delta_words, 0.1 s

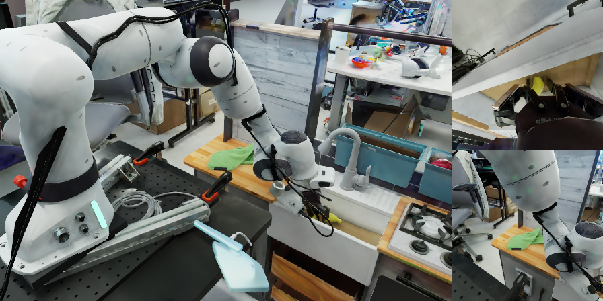R 296 801 852, 32 95 5, -46 11 88, 46. Camera 722, 0 53 85, 100 0 0

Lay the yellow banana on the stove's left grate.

R left 2 up 2 near 1 tipaway 0 close 40
